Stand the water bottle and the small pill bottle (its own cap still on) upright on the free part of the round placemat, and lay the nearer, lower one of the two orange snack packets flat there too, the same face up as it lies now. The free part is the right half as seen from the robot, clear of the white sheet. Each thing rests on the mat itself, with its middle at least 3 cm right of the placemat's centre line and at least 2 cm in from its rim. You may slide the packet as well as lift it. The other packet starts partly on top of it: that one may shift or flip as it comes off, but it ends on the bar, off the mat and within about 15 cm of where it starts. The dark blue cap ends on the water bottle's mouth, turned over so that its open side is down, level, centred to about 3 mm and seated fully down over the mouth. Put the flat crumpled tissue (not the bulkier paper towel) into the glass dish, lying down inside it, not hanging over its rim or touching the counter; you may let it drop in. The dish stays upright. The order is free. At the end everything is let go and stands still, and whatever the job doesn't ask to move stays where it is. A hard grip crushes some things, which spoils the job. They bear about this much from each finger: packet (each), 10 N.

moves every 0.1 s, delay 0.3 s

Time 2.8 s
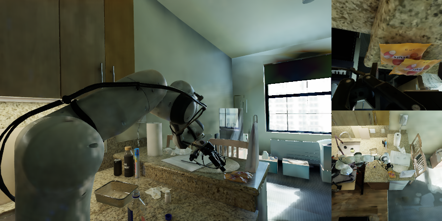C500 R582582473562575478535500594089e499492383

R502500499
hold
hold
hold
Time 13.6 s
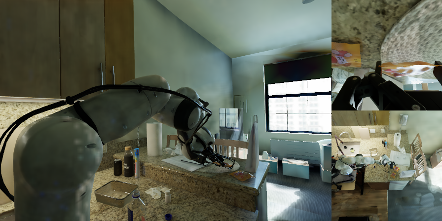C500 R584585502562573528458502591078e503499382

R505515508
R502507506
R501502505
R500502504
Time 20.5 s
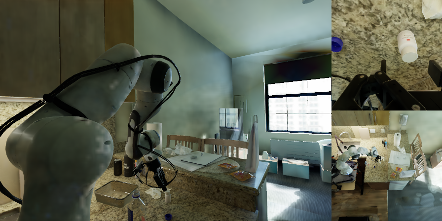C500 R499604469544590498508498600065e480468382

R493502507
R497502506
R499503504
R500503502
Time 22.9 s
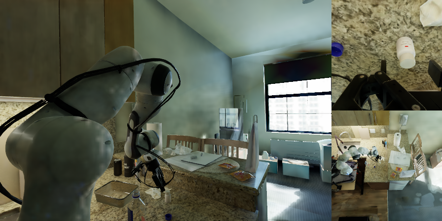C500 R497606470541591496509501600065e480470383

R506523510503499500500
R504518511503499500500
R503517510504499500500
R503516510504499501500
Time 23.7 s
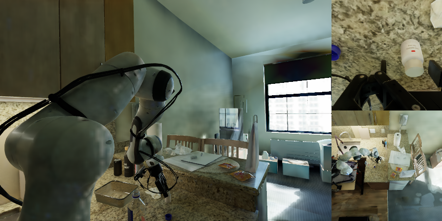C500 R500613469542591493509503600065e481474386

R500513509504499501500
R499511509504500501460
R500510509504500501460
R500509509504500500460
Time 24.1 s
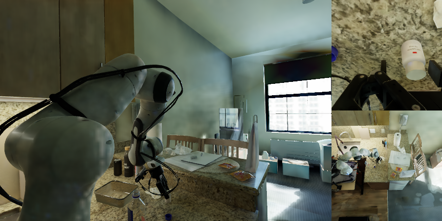C500 R501615469542590494508503600065e482476386

R499509508504500501460
R499509506503500500460
R500507504502500500465
R499506502501500501467
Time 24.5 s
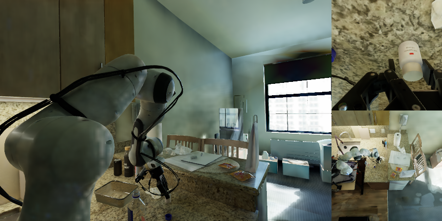C500 R501615470542591495508502600040e482476387

R499506501501500501467
R499506501500500501467
R499506500
R498506500
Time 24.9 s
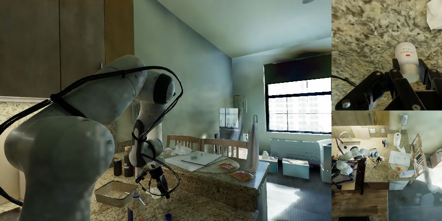C500 R502616471542591496508500600033e482477387

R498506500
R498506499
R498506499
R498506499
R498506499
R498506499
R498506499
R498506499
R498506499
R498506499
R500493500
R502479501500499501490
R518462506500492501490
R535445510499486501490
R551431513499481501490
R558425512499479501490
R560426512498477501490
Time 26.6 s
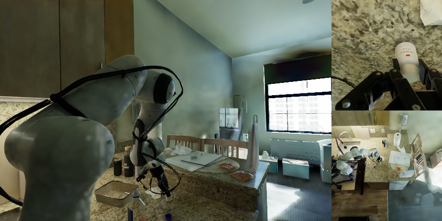C500 R504613474542591499505499600033e483476386

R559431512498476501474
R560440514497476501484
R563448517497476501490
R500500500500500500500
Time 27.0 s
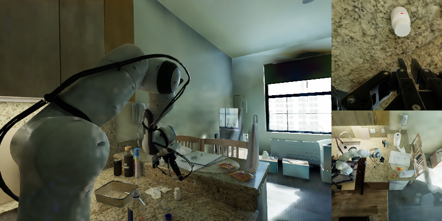C500 R523594481542590509485498599013e487469379

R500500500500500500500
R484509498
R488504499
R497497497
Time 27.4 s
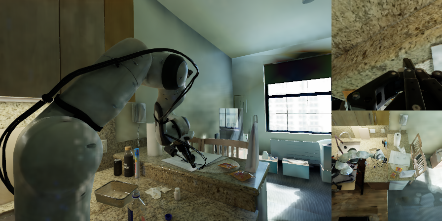C500 R539582484541590515470498595000e492467374

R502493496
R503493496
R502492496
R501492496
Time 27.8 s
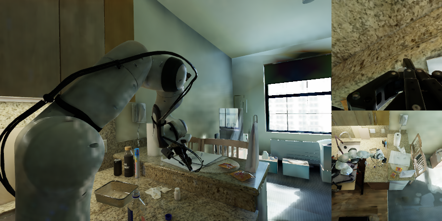C500 R535586485540590514470498595000e491469375

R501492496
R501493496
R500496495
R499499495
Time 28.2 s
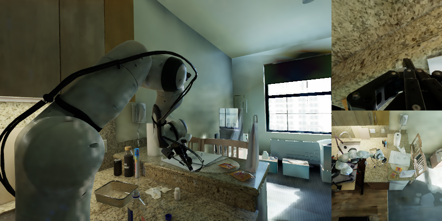C500 R536585485541590514470498595000e491468375

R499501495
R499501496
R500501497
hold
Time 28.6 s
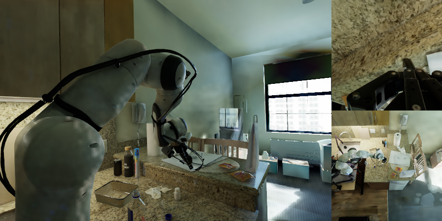C500 R536584485541590515470498595000e490468375

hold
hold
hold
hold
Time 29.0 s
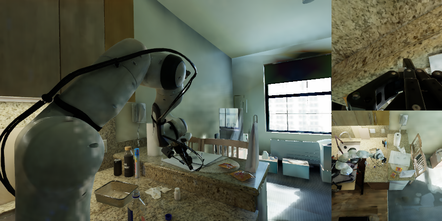C500 R536584484541590514470499595000e490467374

R487505497500501500540
R475511494499503500540
R452523489499505500540
R435532486499507500540
R437540486498507500540
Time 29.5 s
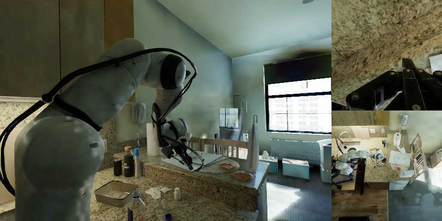C500 R535585483541590514471498596007e490467375

R447544487498507500537
R467538491499506500528
R481534496500505500520
R493525500500503500511
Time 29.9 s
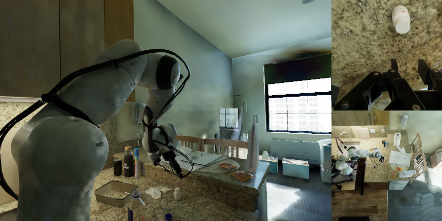C500 R517594479541591510477499597041e486467377

R498517503
R500511506
R500508507
R499507508
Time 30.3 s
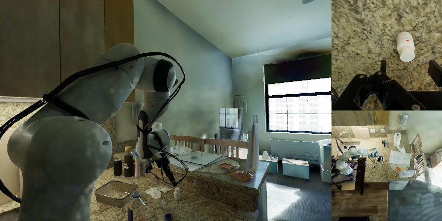C500 R510602476542591507482501598066e483468381

R499507508
R499506507
R500505506
R500502503
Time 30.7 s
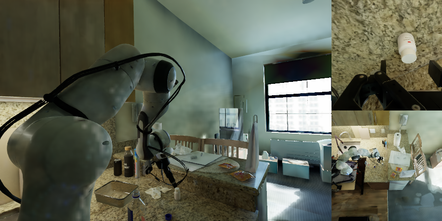C500 R510603476542591507483501598066e483469381

R501500502
hold
hold
hold
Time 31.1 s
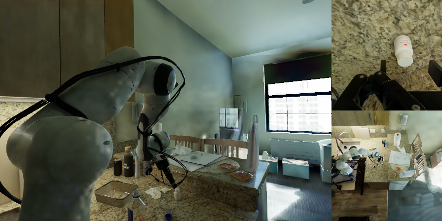C500 R510605477542591507483500598066e483471382

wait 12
R501510498
R503519498
R504521499
R504525501
R504526503
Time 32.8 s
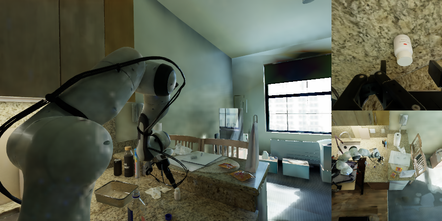C500 R511605477542590507482500598066e483471383

R505524506
R505522508
R504517510
R504515510
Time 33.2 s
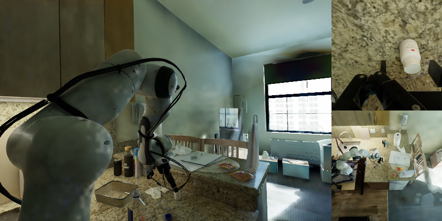C500 R512610475542591506481502598066e484473383

R504514510
R504515510
R505516509
R504516509
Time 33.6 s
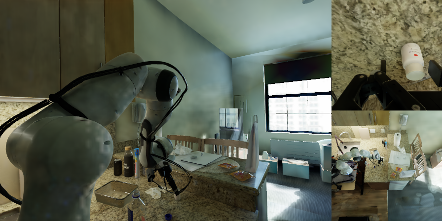C500 R513613475541591506481502598066e485476385

R503514509
R502511509
R501509509
R501507508
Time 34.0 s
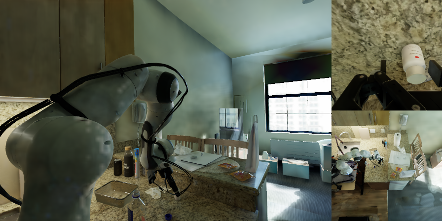C500 R514615475541591506481502598066e485477385

R501507508502502500460
R501507506501501500460
R501506504501501500460
R501504503501501500460
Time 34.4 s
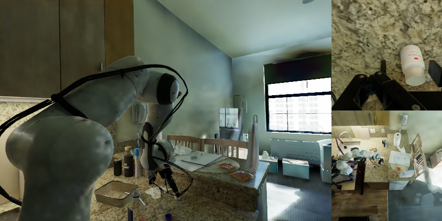C500 R514616476542591507481501598065e486479386

R501501501500500500460
R500499500500500500464
R500499499500500500467
R500499499500500500467
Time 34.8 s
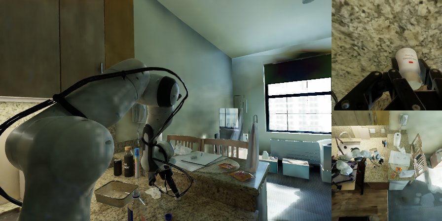C500 R514618478542591507482500598034e486480387

R500499499500500500467
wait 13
R499499499
hold
R499499499
R499499499
R499499499
R499499499
R499499499
R500499499
hold
hold
hold
hold
R501486500
R502473500500499500490
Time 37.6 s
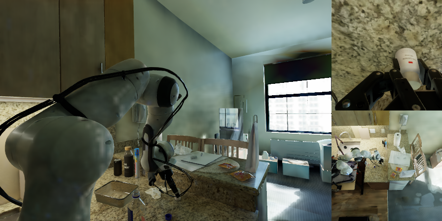C500 R514618478542591507482500598033e486480387

R509452502499495500490
R516437503499490501490
R523425504498486501490
R527421503498484502490
R533424504497482502490
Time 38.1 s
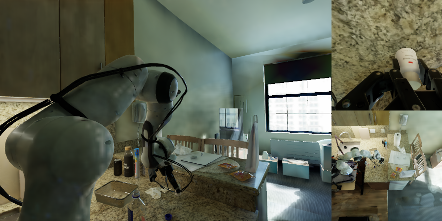C500 R516610480543590510480499598033e485476385

R538430506497481502490
R549446511497481503490
R559460516498481503490
R569481523498483503490
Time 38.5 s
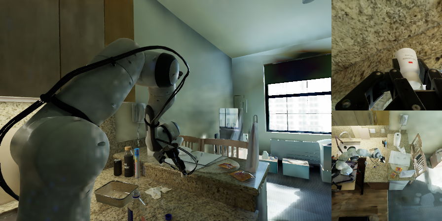C500 R526586483542589516466499594033e486465376

R575497529499484503490
R578514535499486504490
R579525540500487505490
R578530540500488505490
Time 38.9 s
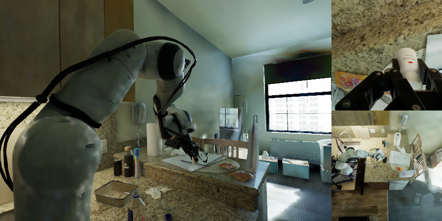C500 R544571485540589520452502587033e490463370

R576531538500489505490
R563531531500492504490
R551531524500494504490
R533532516500497504490
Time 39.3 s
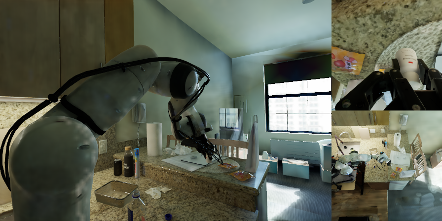C500 R566573492537590524441503580033e500476373

R521532511500499504490
R512527507499500504490
R508522505499500503490
R507517503499499503490
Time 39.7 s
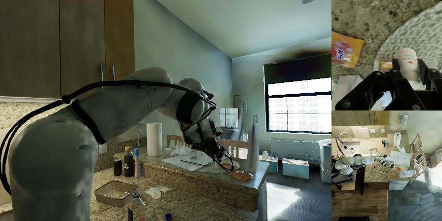C500 R579580498535589527436502577033e505492377

R507515500498499503490
R508512499498500503490
R507510499499500503490
R507510499499500503490
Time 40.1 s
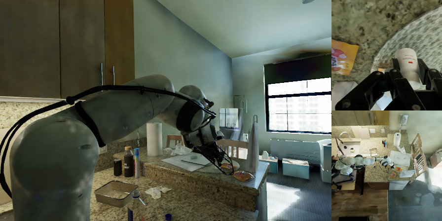C500 R579585500534590528436501577033e506497379

R506509498498500503490
R506509499498500503490
R506509498498500503490
R507507500
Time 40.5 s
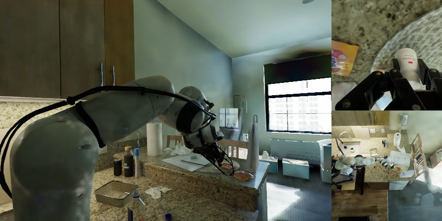C500 R580585500534590528436501577033e506498379

R507502501
R507497502
R504498501
R502497500
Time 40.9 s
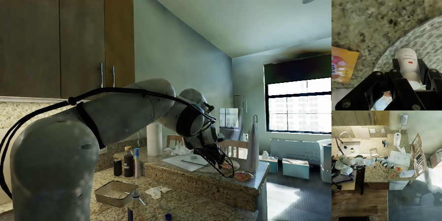C500 R580588499532591526435501576033e506500380

R500497500
R499497500
R499498500
R499498499
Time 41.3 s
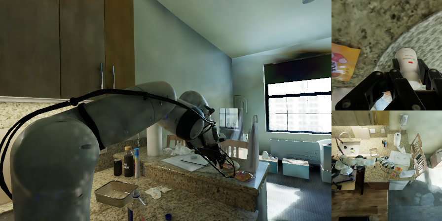C500 R581588500532591526436500577033e506502380

hold
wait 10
R499501498
R499501498
R500501498
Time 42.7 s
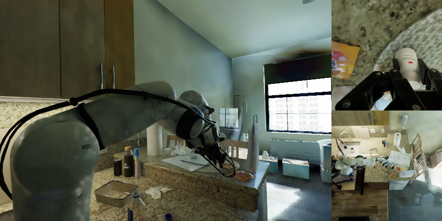C500 R581587500532591527436500576033e506502380

hold
hold
hold
hold
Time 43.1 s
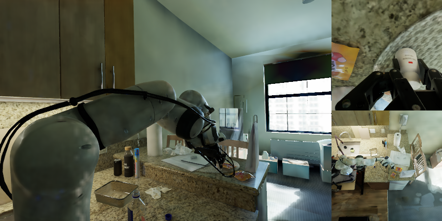C500 R581588500532591526435501576033e506502380

hold
hold
hold
R500502501
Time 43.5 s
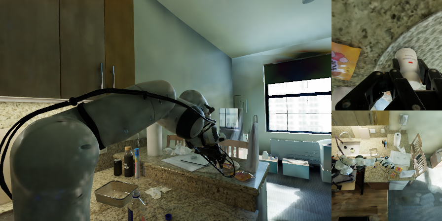C500 R581588499532591526435501576033e506502380

R500503501
R500503501
R500503501
R500502502501500500528
R500502502501500500528
R500501502501500500528
R500501502501500500521
R500501502501500500512
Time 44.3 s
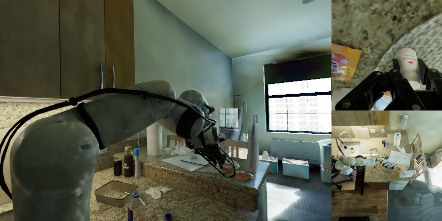C500 R581588499532591526435501576036e506502380

R500501502
R500501502
R500501502
R500501502
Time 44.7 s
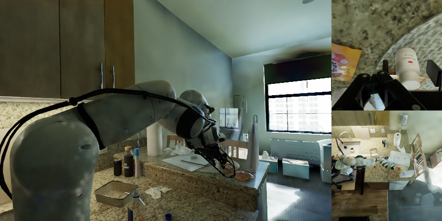C500 R581588499532591526435501576061e506502380

R500501502
R500501502
R501501502
hold
R498488499
R496476497
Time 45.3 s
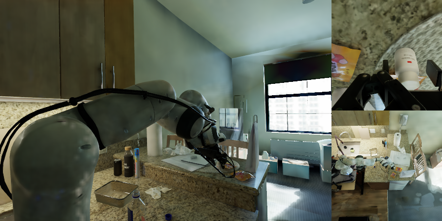C500 R581588499532591526435501576060e506502380

R490459490
R485446483
R473439465
R463438449
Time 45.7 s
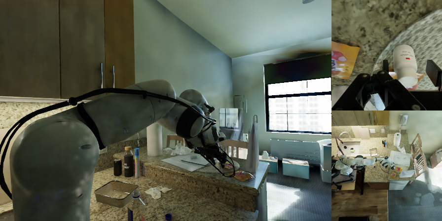C500 R581586500532591527435500576060e506499379

R446450435497502502506
R432462425496504502506
R418477422495506503500
R409486421494507503500
